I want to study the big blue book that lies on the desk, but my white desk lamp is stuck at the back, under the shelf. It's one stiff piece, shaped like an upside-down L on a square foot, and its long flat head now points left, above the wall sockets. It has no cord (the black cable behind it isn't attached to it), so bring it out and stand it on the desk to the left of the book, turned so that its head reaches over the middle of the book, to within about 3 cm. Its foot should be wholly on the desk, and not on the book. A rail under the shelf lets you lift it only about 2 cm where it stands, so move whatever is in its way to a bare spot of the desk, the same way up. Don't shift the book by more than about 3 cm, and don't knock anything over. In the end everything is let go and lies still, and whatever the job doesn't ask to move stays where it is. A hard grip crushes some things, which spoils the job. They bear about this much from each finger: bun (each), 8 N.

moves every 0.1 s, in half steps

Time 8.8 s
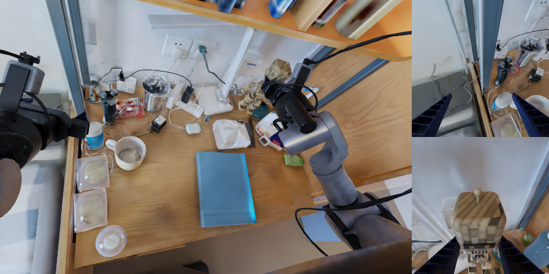C557 R603612374507532595600500493055e642603265 L459623317507558581600499492104e467610206

hold
hold
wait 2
R499496490500504500490
R496492480500506500490
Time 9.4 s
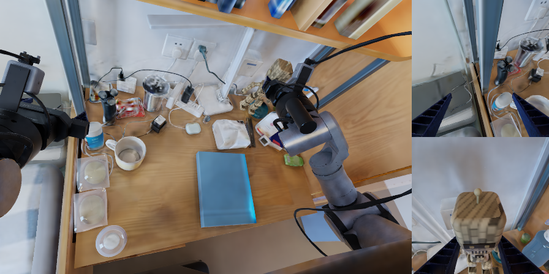C557 R603611373509531595600499491055e642603265 L459623317507558581600499492104e467610206

R490492475500506502490
R490492475500508502490
R490492473500508500490
R488490475500506500490
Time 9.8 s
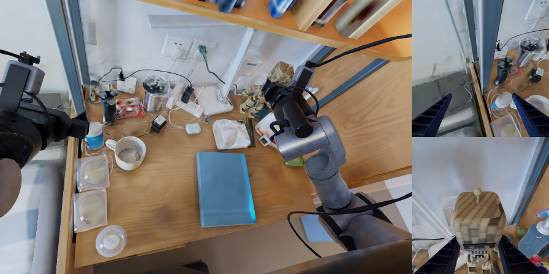C557 R602609368514531594599499485055e638605264 L459623317507558581600499492104e467610206

R490490475500506502490
R492490475500508502490
R492492473500508502490
R492494473500506502490
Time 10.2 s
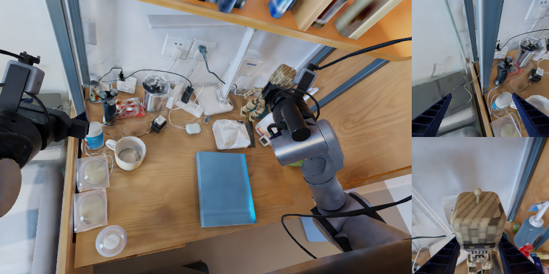C557 R601607362520531593598499479055e635607264 L459623317507558581600499492104e467610206

R496496474500506500490
R499496472500508500490
R499500472500508502490
R501500472500506502490e478518480
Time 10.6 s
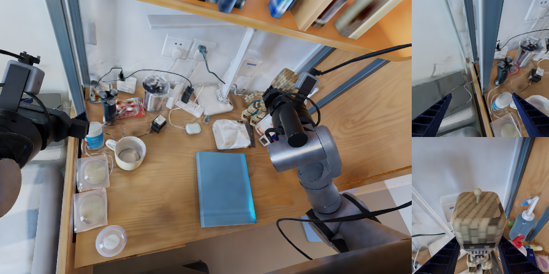C557 R601606357525531592597499474055e632609263 L459623317507558581600499492104e467610206

R503502472500506500490e476520476
R507504470500508502490
R507504472500508500490
R507504472500506500490
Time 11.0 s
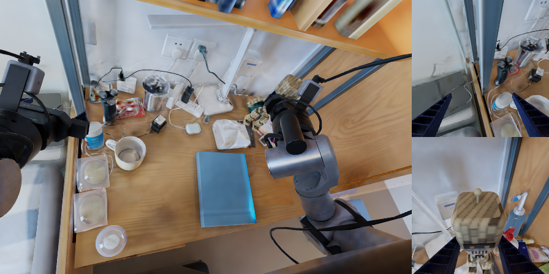C557 R603606351530530590595499468055e628612259 L459623317507558581600499492104e467610206

R507506472498506502490e475520470
R508506475498508502490e469522465
R510508475500508502490
R514506475500508500490
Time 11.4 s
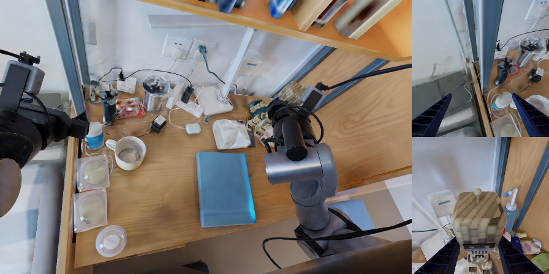C557 R605606347535531589593499464055e625614255 L459623317507558581600499492104e467610206

R514508477500506502490
R514508479500506502490e489512471
R516510479498508500490e485512468
R518510480498508500490
